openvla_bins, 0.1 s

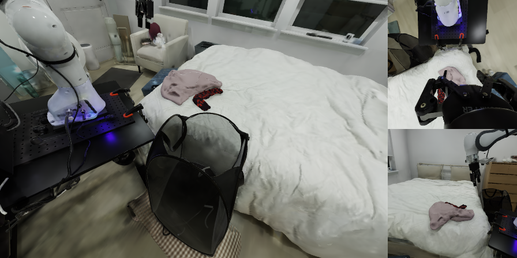R -250 -503 673, -20 83 51, -63 -51 59, 87. Camera 637, 9 -67 -74

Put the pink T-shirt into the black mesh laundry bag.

134 128 134 130 126 125 254
